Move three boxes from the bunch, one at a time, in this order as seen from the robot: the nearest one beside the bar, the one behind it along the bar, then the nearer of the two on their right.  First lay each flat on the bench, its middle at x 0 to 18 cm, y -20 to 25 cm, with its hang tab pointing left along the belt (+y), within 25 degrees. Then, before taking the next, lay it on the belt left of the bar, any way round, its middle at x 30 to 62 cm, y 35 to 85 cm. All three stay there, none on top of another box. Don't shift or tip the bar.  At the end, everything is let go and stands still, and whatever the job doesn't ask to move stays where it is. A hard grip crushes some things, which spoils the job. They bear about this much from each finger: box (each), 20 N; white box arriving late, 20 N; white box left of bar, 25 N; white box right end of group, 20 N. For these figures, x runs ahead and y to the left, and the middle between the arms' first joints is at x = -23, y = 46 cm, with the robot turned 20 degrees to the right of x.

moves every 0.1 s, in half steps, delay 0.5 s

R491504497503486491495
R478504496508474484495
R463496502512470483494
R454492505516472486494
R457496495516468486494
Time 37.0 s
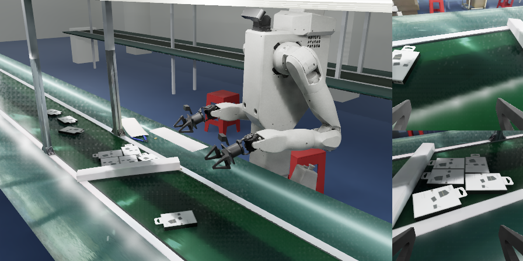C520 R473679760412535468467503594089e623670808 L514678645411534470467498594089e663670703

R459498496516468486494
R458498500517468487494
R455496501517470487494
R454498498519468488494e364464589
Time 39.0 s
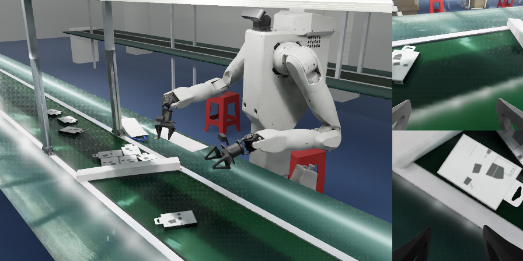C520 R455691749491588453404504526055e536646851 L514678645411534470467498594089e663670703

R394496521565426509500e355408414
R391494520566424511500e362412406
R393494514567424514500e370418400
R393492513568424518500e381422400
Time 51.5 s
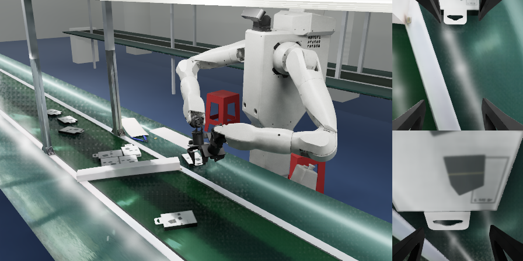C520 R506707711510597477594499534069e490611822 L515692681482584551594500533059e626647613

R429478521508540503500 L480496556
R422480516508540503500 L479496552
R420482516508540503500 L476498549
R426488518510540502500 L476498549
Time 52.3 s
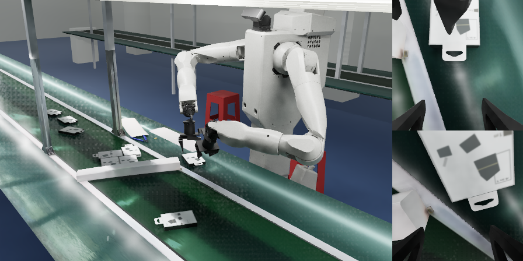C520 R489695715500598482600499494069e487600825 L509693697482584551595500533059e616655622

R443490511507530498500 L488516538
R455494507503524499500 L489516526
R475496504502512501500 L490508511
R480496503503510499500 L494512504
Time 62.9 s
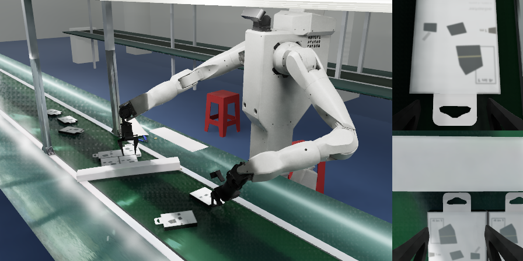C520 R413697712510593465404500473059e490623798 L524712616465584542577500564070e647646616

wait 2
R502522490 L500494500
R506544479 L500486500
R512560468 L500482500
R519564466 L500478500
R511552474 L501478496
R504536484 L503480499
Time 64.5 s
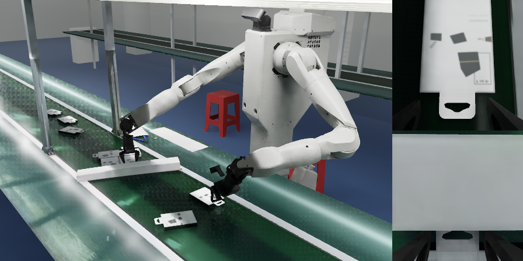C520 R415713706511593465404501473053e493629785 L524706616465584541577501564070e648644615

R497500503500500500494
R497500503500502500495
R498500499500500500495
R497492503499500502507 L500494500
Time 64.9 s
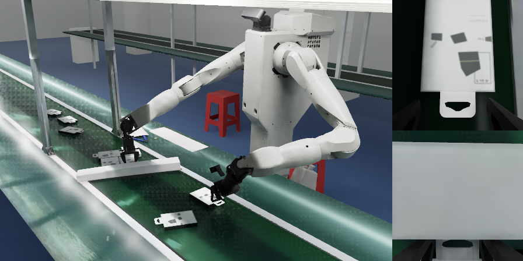C520 R416713704511593464404501472044e494629784 L524706616465584541577501564070e648644615

R496484505 L500486500
R497468508 L500480500
R497454508 L500480500
R494414511 L500460500
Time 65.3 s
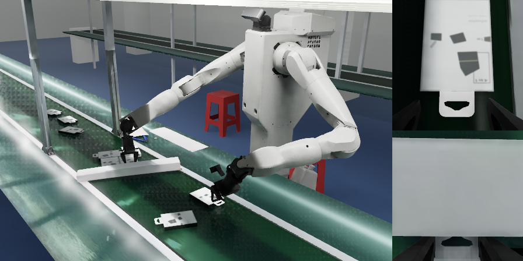C520 R416713704511592464404501472043e494629785 L524706616465584541577501564070e648644614

R490382511 L500440500
R484410509 L499456497
R483456505 L499486496
R498494499
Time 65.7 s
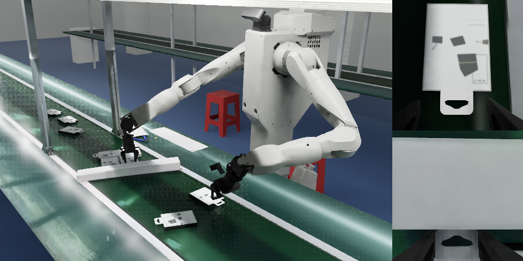C520 R416710706511593464404501472043e492627789 L524703616465584541577501564070e649642613

R512512496 L502506505
R510508495
R502498494
R499494497
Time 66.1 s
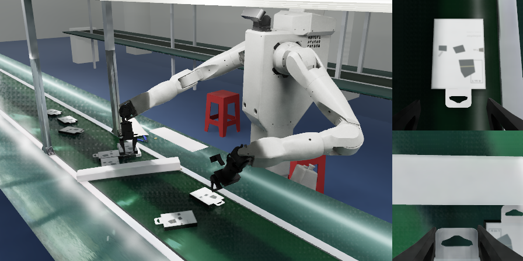C520 R413692708509593464404499473043e490623796 L523693615464584541577502564070e649640611

R497494497
R496494499
R498494499
hold
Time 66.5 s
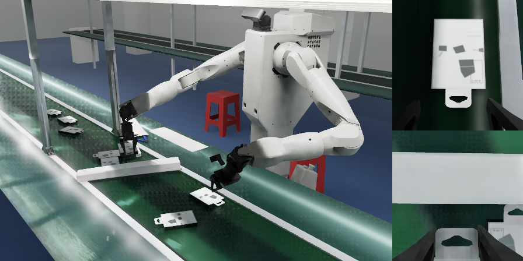C520 R415696708511593465404501472043e490623796 L523694615464584541577501564070e649640611

Re504508495
Re504508495
R502506501
R504508499
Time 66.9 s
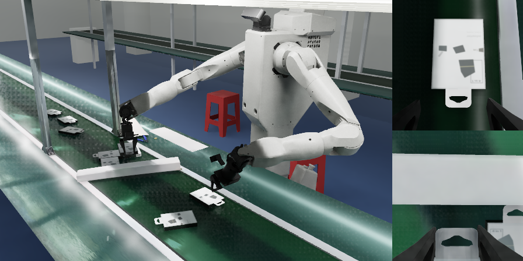C520 R415695707511593464404500472043e490623796 L523694615464584541577501564070e649640611

hold
R521494501 L500500500500500500495
R541488504501498498500 L500500500500500500495
R559488508500496500500 L500500500500500500494
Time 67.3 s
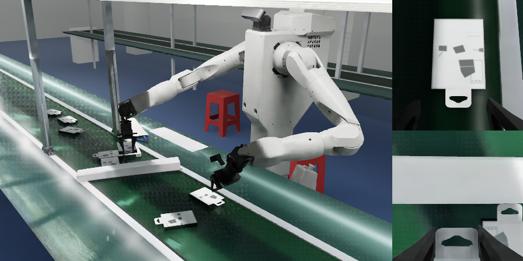C520 R414694707510593464404500472043e490623796 L523694615464584541577501564070e649640611

R563492514502496501500 L500500500500500500494
R566496517 L500500500500500500495
R565498513500496500500
R569502510
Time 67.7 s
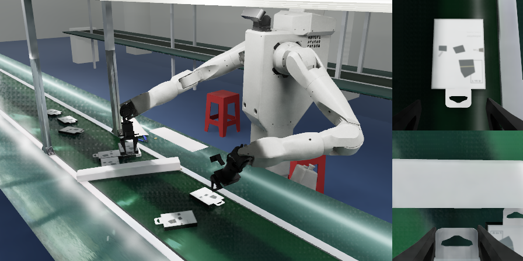C520 R419692705511593464404500471043e491624799 L523694615464584541577501564065e649640611

R566504511500498500500
R566502511500496500500 L496500516
R566500511 L494500534500504500500
R567500509500498500500 L493500549500506500500
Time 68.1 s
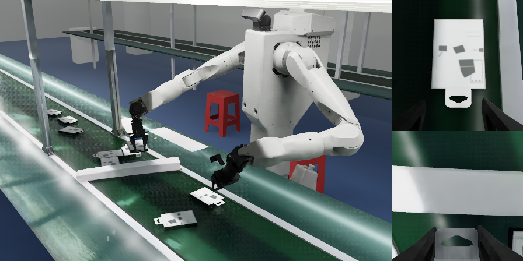C520 R432691707512593465405500468043e494626809 L523694615464584541577501564059e649640611

R567502509500496500500 L490498556500506500500
R567504509 L488494551500506500500
R566502511500498500500e523518530 L486494550
R568502512501496498500e524518528 L488494551499506502500
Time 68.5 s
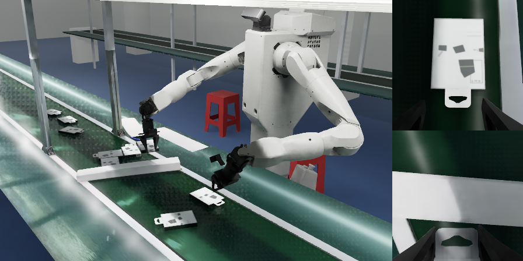C520 R446691708513593465406500466043e497628818 L524694618465584542577500564059e649640612

R569506510 L489496554499506502500
R569506510502496501500 L489496554499506502500
R567502509 L488494551
R565502509502496501500 L488494551499506502500
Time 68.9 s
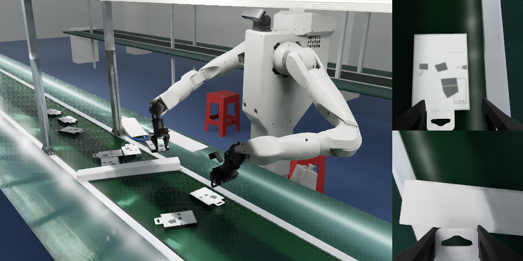C520 R460690708514592465407500464043e501630824 L523695629468584543579499561059e648642613

R565502509 L487494553499506502500
R565502509499496502500 L485494552499506502500
R567502509 L488492551
R566504511502496501500 L488494551499504502500
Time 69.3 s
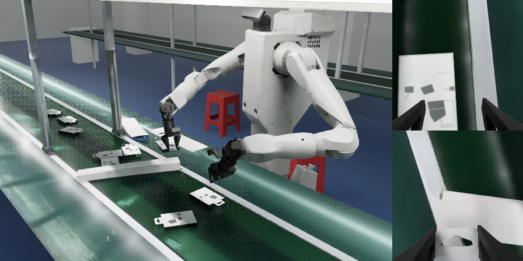C520 R474691709516592465408501461043e505633829 L521695639469584544581499558059e646645615

R567504509 L487494553499506502500
R564510506500496500500 L487494553499506502500
R562518505 L486492550499506502500
R538542507501496503500 L488494551
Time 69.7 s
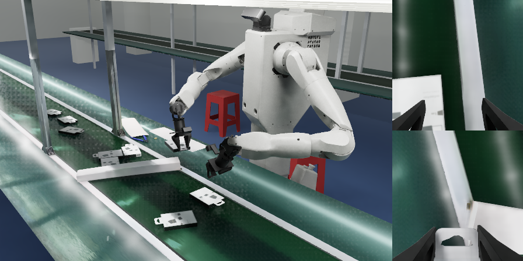C520 R488690710517592465409501459043e508634833 L520695650471584545583499555059e644648617

R521560506 L488494551499504502500
R503542503 L490494533
R498536499500498500500 L490494526499504502500
R495534496 L493496525
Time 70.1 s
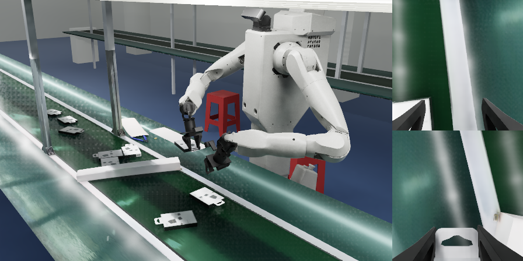C520 R501692711518592466410501456043e511636836 L518695660473584546585499552059e641651620

R492536497 L491494524499504502500
R498530499e514518497 L494496523
R502526501e514516497 L495498519
R503520499 L494496517
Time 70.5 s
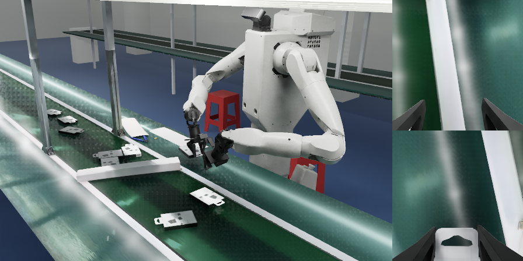C520 R505701713518593468411502455043e514639836 L517695668474584547587499550059e638653622

R500516500 L495496519
R496512499 L496496518500502500500
R496514499 L495496515
R498514499 L495496513500504500500
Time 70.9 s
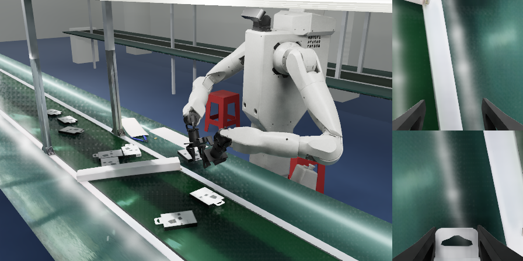C520 R504707712518593467411501454043e515641835 L516694672474584547587500549059e636655623

R498512499 L496496511
R498508499499498502528 L498498506e498510512
R497504497499498502528 Le502510513
R496502499499500502517 L498500506
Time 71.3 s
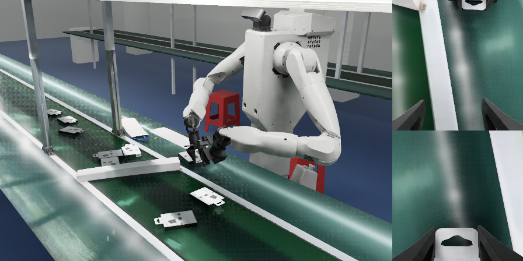C520 R504710712518593467411502454043e516643835 L516694676475584548588499548059e635656624

hold
hold
hold
hold
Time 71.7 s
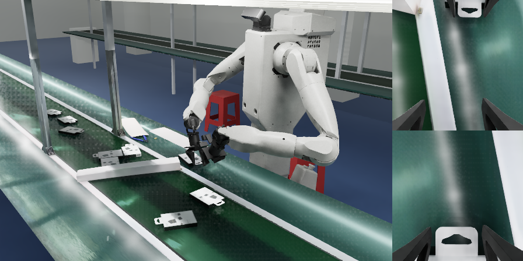C520 R504711712519593467411501454068e517643834 L515694678476584548588499547059e633657625

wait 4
R500486500 L495500515
R500474500 L489498530
R498448499 L483494543
R496428501 L481494553
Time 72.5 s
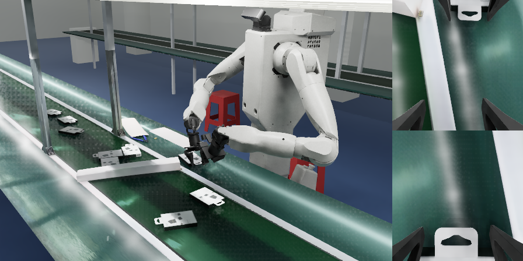C520 R504711712518593467411501454069e517643835 L515694678476584548588499547059e633658626

R473430511503502503500 L479492552
R455446524507502505500 L478492549
R444466537511504506500 L477492551e473526539
R441474540511504506500 L477492551e474528544
R438484542511504506500 L480492556
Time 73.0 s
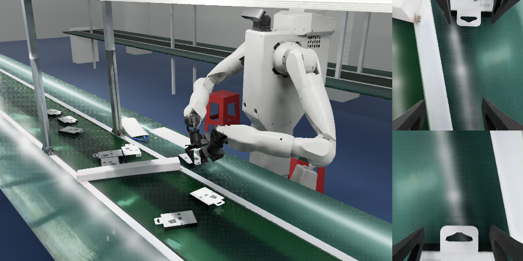C520 R505704712518593467412501453069e515641835 L513694684476585548588499547059e630660629

R438490542513504505500 L482494555
R438492543512504507500 L478494549
R437490539511504506500e492482510 L477494547
R438490542511504506500e495484509 L478500549e478524549
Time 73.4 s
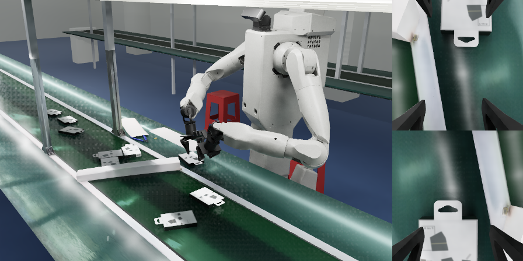C520 R496695717515595472411500454069e511635837 L509693693475585547588500547059e625664634

R441494540509504505500 L480504550e482526557
R450496539510504502500 L484510551
R452494534509504503500 L490514539
R457490525507502505500 L492518527
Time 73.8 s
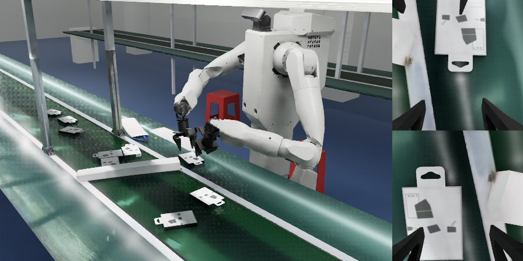C520 R484694725511597480410501456069e508630839 L507693704476584548589499546059e620668641

R478492513 L491510512e502514535
R483496513504502501500 L495514507e509514539
R484498515 L502520513
R481496517504502501500 L504526506
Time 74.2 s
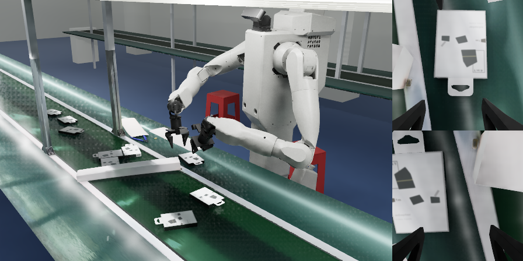C520 R474694732508599486409501459069e507627841 L503694712475584549589500546059e616671649

R482494515 L500522500
R483494511504500501500 L500518500e513510530
R486496510 L499514502e512512536
R486496510504500501500e503504499 L501514509
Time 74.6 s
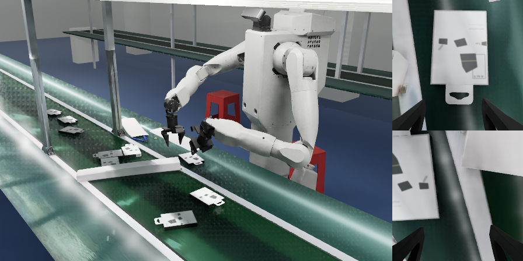C520 R470693734506599488409501460069e506625841 L502697715475584548589500546059e616673654

R486496510e503506499 L503514510
R494500504 L502510505
R504504501 L501504503e507504515
R504502501 Le505504515
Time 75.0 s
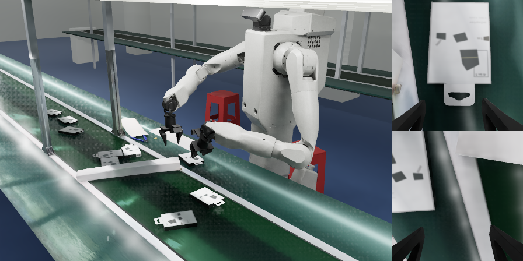C520 R468693736505599489408501460069e505624841 L502700712474585547588501547059e618674657

L501500509
hold
hold
hold
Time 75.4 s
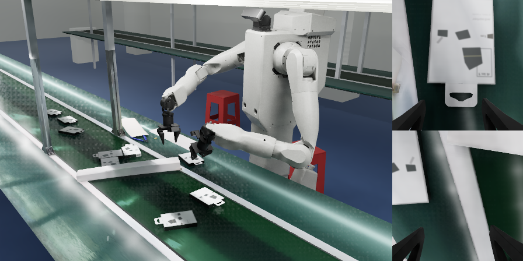C520 R465692737504599491408500460069e505624841 L502702713475584547589500546059e619675660

L502522501
L505544504499502502500
L507546505
L509536505
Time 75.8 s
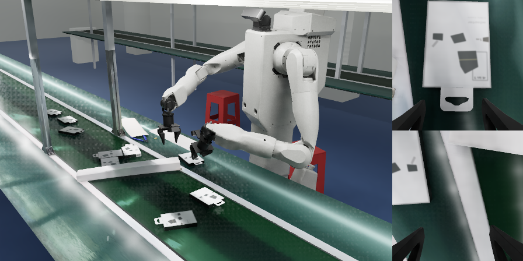C520 R465692738504599491408500460069e505624841 L502703714475584548589500546059e620676662

L502524505500500500495e509506529
L501520504500500500495e507508532
L499510508503500499494
L504506508503500499494
L501500503500500500494
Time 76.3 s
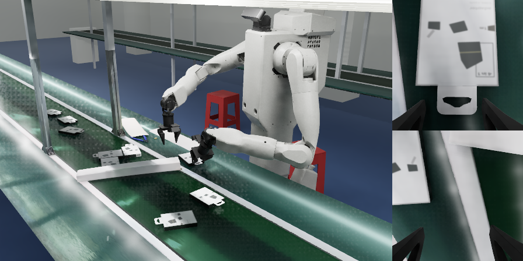C520 R465692738504599491408500460069e505624841 L503710714475584548589500545059e621676664

L501500503500500500494
L501500503500500500494
L501500503500500500494
L502500501500500500494
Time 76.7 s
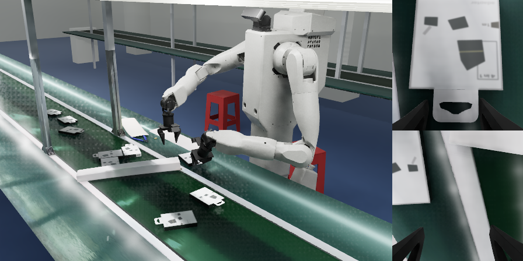C520 R465692738504599491408500460069e505624841 L503713715475584548589500546050e622677668

L502500501500500500495
L502500501500500500495
L502478501500500500507
L500454500
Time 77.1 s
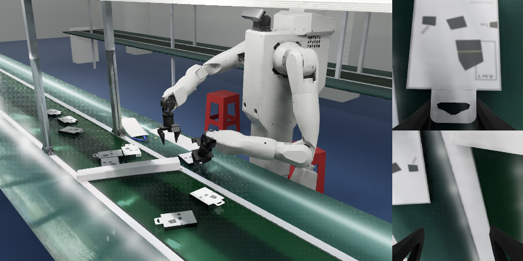C520 R465692738504599491408500460069e505624841 L503713715475584548589500546044e622677668

L498412499
L496386499
L489416496e476498491
L487466495e489502507
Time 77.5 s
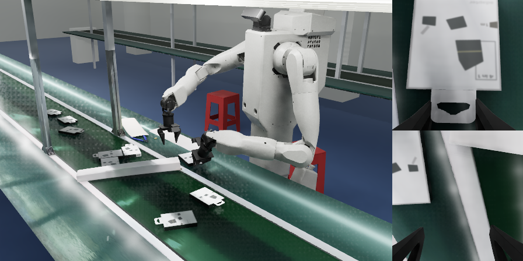C520 R465692738504599491408500460069e505624841 L503712715475584548589500546043e622677667

L499498504
L503504503
hold
hold
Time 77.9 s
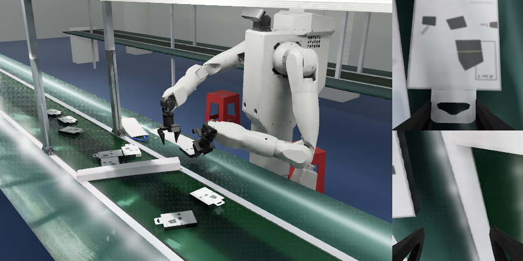C520 R465692738504599491408500460069e505624841 L503694714475584548589501546043e620676664

hold
hold
R483502511502502501495 L493500478
R468502523506502502495 L484500456500496500500
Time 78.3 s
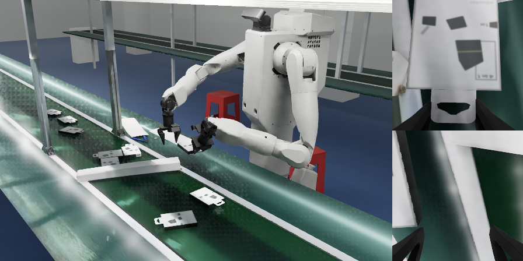C520 R465692738504599491408500460069e505624841 L502695714474584548588501547043e619676665

R453500530508502503494 L477500441
R444496533507502505494 L468498425497494501500
R438496535506504506494 L467496426499494502500e483496489
R442496537507504505494 L470498430500494500500e484498492
R446498538508502503500 L471498434500494500500
R444498537507502505500 L470498436500494500500
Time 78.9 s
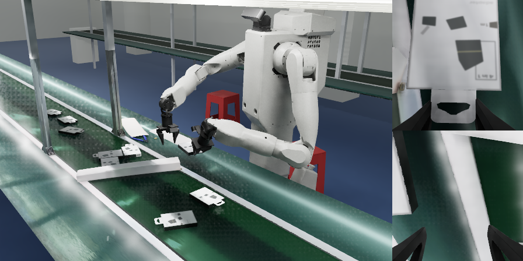C520 R461694741505600494408502460064e505623841 L501696709475584548588500547043e618676663

R442498537507504505500e498500495 L471496434
R445498535507504505500e496502492 L469496427500494500500
R445500533507502505500 L468496423500494500500
R453504530508500503500 L468496429500494500500
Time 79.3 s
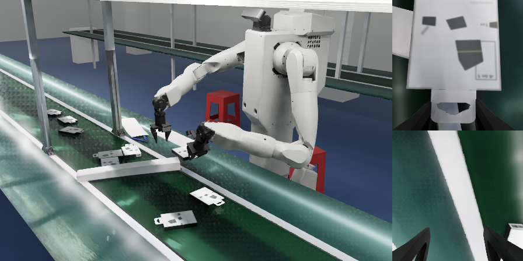C520 R452693747503600498408502462056e503621841 L496696695472584546586500551043e616675660

R451502529508502503500 L469496432
R445496529507502505500 L470496430499496502500e479482458
R442494530507502505500 L469498427501494503500e480480456
R444496531505502504500 L469500421497494501500
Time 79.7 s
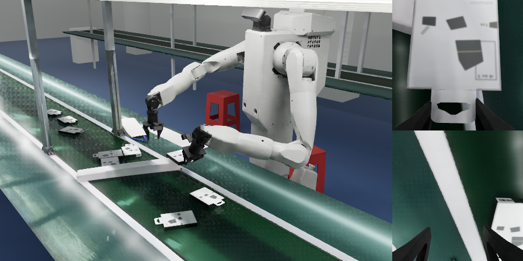C520 R439693756499600504407501464055e502620840 L490696681472584546585500553043e611674656

R447498530506502502500 L468502423498494499500
R446500532508502503500 L468500429500494500500
R447498530507502505500 L468500431501494503500
R446496527507502505500 L469504432501494503500
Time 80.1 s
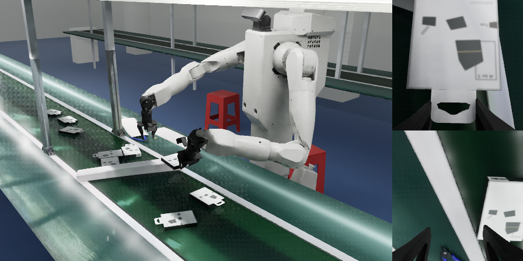C520 R429694763498600509406501465055e500619838 L485696668470584545583499555043e607671650

R447496530507502505500 L470508430500494500500e475478468
R445498529507502505500 L468510429500494500500e474476465
R446500527505502504500 L470514423497494501500
R446504527506502502500 L471522432499494502500
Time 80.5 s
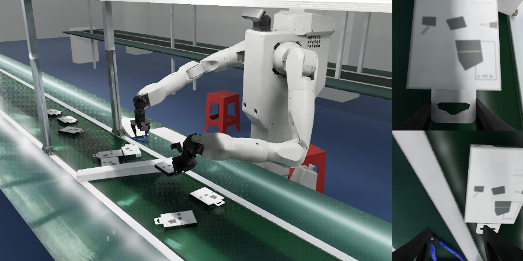C520 R419694770496599514406501466055e498618835 L479697654469584544581500558043e602668645

R467502514 L483516464
R473508509503500503500 L486522480502496501500
R473516509505500504500 L487530483
R470520513505500504500 L485530484502496501500
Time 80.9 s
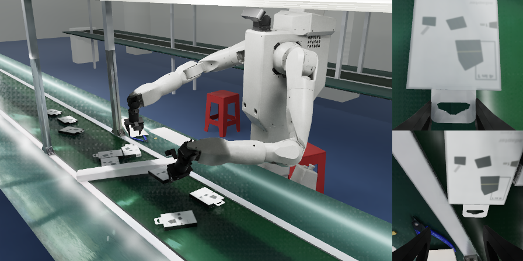C520 R409695777495598519405501468055e496617831 L474700639467585542579500561043e597665641

R484510503 L491518488
R492512497 L493508495
R495518496 L494506498
R498522495 L494508500
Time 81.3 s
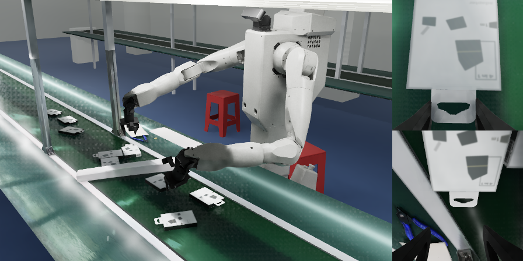C520 R402697781494597522405501469055e494617827 L471707634467585542578500562043e594663639

R502522494 L494506500
R501520496 L496508501
R501518498 L494506500
R501518498 L496506501
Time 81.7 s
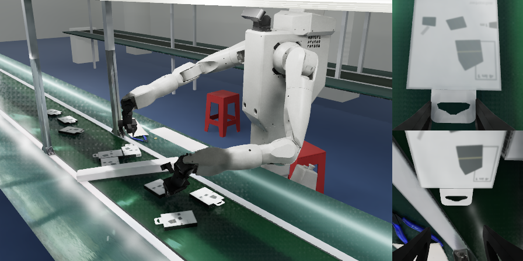C520 R400699782493597523405501469055e493618824 L471711632467585541577499563043e593663640

R501516496 L496506501
R501512496 L496504501499498502528
R501506496 L496502501499498502528
R499502497 L497500501500500500517
